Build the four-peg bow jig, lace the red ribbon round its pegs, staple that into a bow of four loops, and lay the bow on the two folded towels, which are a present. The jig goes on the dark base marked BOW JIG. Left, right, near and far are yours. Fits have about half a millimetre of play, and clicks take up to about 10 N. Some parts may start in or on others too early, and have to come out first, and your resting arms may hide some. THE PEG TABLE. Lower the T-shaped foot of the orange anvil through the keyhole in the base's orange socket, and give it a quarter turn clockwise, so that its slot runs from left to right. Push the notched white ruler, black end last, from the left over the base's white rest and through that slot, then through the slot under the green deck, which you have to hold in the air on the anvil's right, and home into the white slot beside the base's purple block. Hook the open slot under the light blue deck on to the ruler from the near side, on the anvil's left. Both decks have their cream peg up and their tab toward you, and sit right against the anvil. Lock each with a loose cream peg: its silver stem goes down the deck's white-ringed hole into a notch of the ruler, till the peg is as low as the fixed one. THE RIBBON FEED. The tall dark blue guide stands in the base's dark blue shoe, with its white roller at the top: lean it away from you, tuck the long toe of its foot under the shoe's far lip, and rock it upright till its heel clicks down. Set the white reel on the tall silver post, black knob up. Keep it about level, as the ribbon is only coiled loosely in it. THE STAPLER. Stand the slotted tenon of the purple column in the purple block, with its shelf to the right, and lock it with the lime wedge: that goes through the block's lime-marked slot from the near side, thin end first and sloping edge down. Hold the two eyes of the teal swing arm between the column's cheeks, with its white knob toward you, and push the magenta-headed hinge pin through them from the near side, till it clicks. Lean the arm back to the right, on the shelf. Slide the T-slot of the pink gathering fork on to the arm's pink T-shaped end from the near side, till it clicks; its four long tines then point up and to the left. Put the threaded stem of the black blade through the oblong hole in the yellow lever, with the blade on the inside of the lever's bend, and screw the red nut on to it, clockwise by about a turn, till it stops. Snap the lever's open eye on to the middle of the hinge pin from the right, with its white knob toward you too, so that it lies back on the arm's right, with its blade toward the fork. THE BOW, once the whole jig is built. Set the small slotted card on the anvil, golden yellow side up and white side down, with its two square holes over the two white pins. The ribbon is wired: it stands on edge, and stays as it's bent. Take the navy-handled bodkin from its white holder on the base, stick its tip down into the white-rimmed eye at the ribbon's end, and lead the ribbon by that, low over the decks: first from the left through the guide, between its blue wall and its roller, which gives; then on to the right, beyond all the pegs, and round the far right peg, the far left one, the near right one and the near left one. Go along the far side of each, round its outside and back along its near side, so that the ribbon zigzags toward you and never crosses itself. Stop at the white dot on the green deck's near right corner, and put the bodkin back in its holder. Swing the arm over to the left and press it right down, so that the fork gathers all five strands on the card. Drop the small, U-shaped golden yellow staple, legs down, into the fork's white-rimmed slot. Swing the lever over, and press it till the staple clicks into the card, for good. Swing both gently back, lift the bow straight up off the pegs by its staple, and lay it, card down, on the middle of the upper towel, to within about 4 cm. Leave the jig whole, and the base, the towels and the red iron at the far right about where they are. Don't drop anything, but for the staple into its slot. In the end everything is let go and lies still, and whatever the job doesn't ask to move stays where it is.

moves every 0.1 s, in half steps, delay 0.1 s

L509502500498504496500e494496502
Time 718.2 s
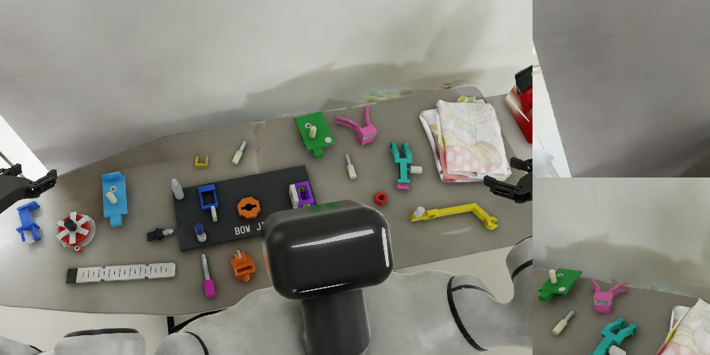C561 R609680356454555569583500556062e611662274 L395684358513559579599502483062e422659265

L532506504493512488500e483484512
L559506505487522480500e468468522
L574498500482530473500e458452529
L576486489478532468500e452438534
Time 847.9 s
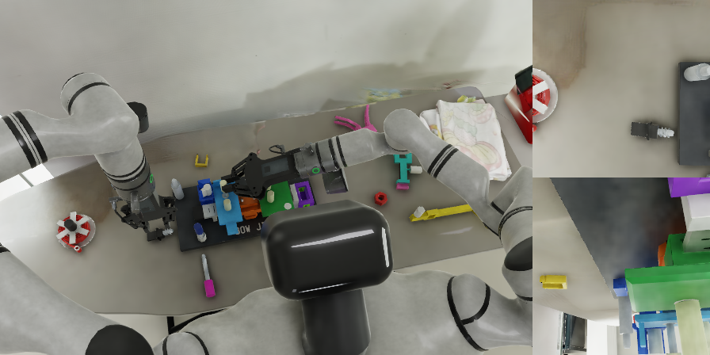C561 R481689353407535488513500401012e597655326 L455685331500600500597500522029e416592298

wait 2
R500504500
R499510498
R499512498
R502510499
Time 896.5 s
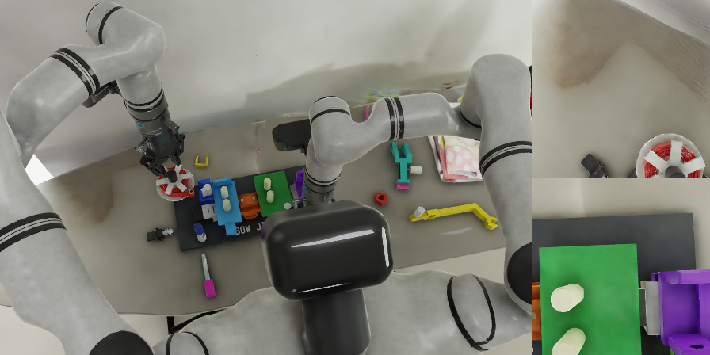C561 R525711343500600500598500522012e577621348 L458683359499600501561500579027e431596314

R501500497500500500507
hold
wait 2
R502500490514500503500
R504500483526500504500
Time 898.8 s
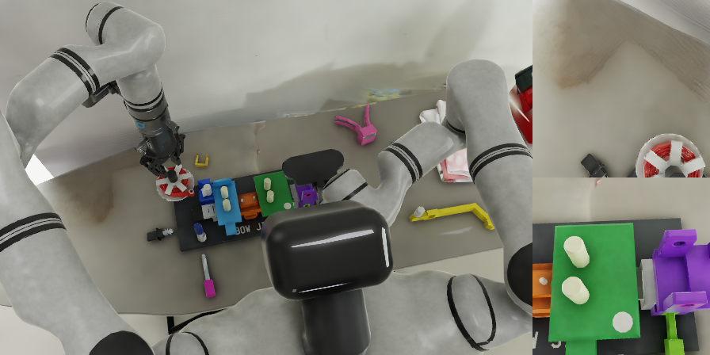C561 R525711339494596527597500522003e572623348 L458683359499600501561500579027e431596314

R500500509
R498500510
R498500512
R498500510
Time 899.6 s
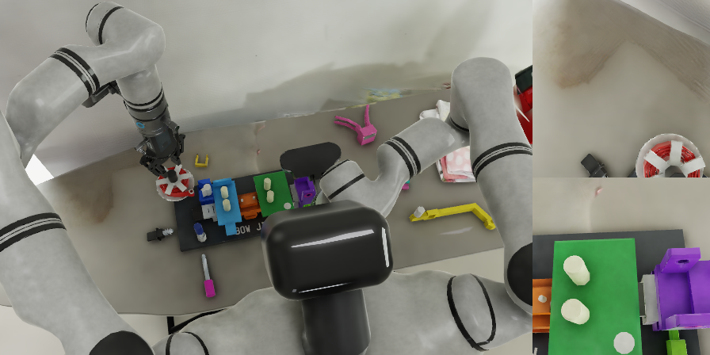C561 R525711343494596527597500522003e573622348 L458683359499600501561500579027e431596314

R498500510
R498500510
R500500509
R500498509
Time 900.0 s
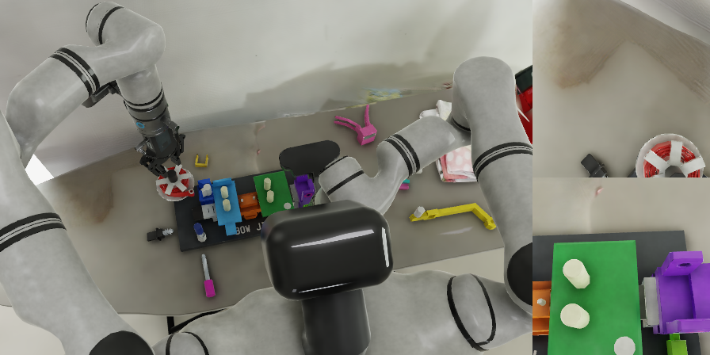C561 R524711343494596526597500523003e574622348 L458683359499600501561500579027e431596314

R499498507
R499498507
R499498507
R499498507
R499498507
R501498506
R501498506
R501498506
R500498504
R500498504
R500498504
R500498504
R500498504
R500498504
R501490497503500501535
R504480489503500501535
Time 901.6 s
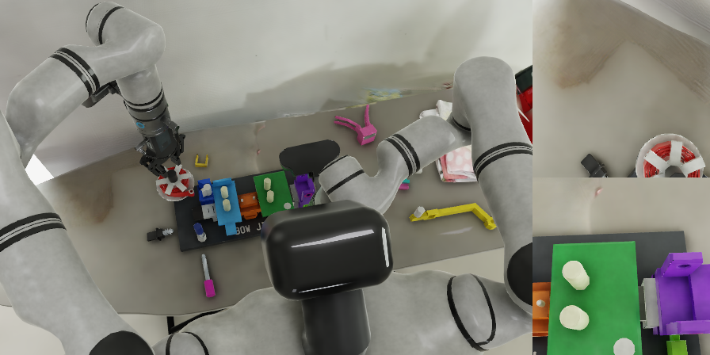C561 R524711344494596526597500523003e574622348 L458683359499600501561500579027e431596314

R508478483501500497525
R506482469497500497507
R506482469
R505480476
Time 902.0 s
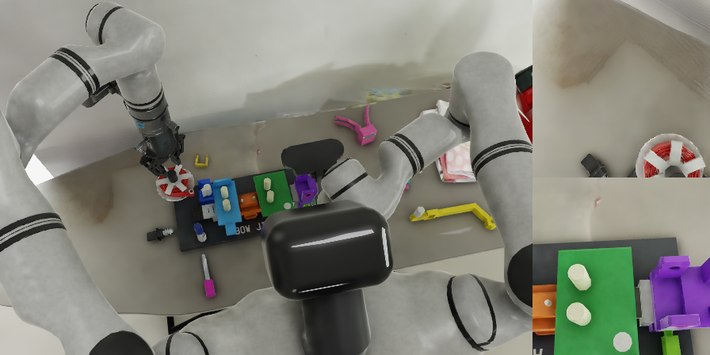C561 R525707343494596529598500521038e572619348 L458683359499600501561500579027e431596314

R504476485
R504474489
R504474489
R504474489
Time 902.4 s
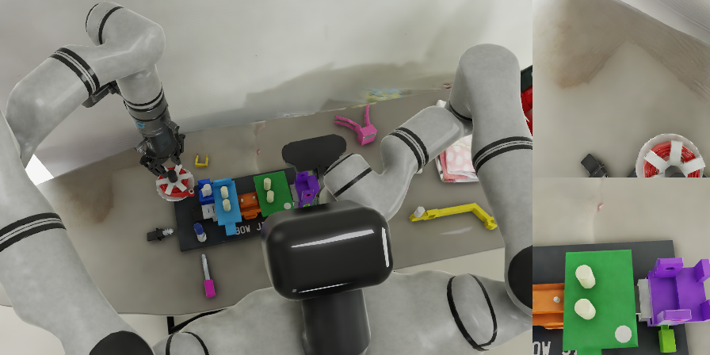C561 R525701341494596528598500522038e571616349 L458683359499600501561500579027e431596314

R504480489
R506480489
R506476489
R504474489
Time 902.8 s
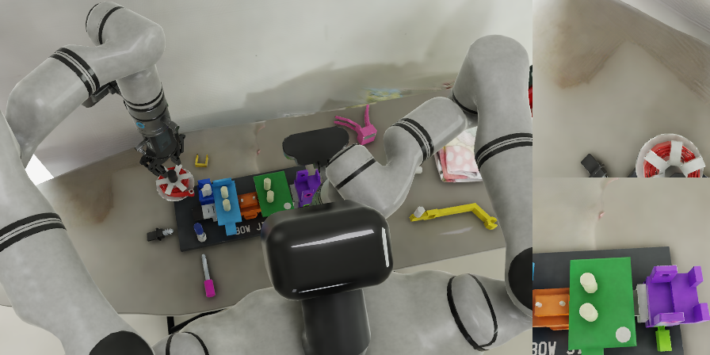C561 R525695341494596528598500521038e571612349 L458683359499600501561500579027e431596314

R504474489
R504474489
R504478489
R504492489
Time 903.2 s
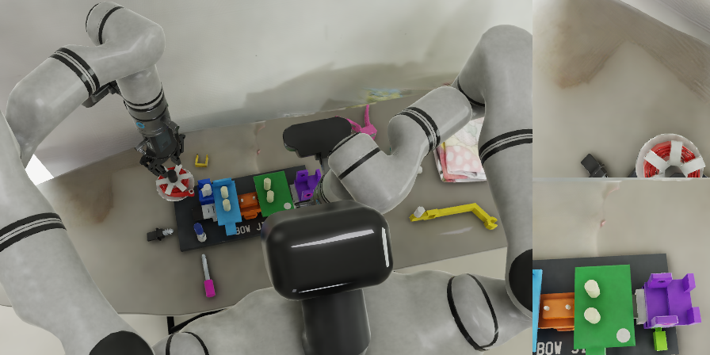C561 R525690341494596528598500521038e571608349 L458683359499600501561500579027e431596314

R505500491
R506504489
R506504489
R504504489
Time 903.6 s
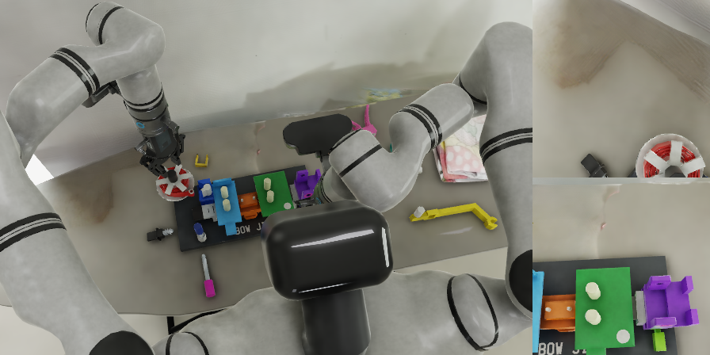C561 R525688341494596529598500521038e571607349 L458683359499600501561500579027e431596314

R504504489
R503504492
R501502493
R500502496
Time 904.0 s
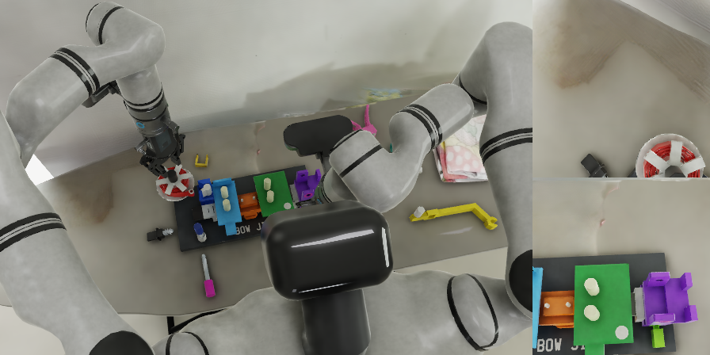C561 R525689340494596528598499522038e571607349 L458683359499600501561500579027e431596314

hold
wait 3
R504502505498500501500e513502501
R515504515494504502500e540506502
R534504533491512504500e572510499
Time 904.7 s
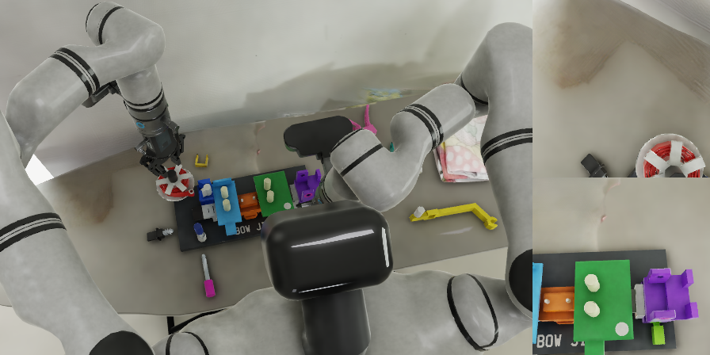C561 R525689340494596527597500523038e572607349 L458683359499600501561500579027e431596314

R555508550489518505500e602512493
R577512562489522505500e620512481
R601514567491522504500e631510465
R623516567494524501500e631504450
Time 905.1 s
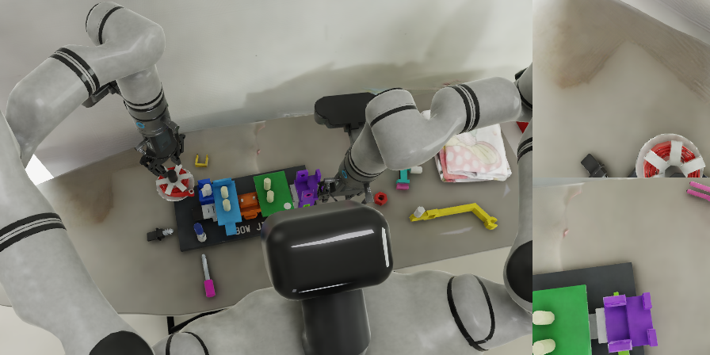C561 R537691350493598519599504513038e593610346 L458683359499600501561500579027e431596314

R637516560497524497500e618496440
R638514547498520494500e602490434
R630510533499516494500e581486436
R607506521499512494500e559484446
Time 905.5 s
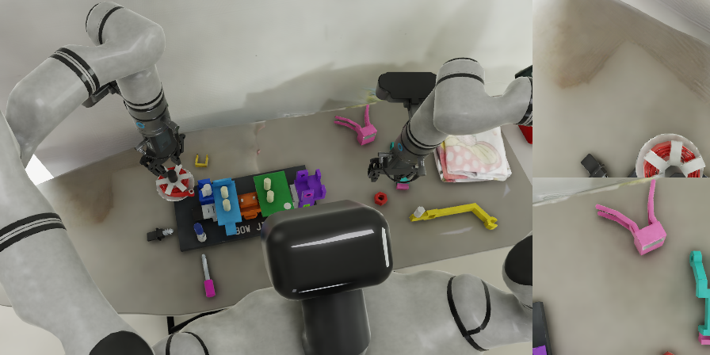C561 R563694361497598518600503501038e615609335 L458683359499600501561500579027e431596314

R570504511500510496500e533488466
R528500505e513494485
R505498502
hold
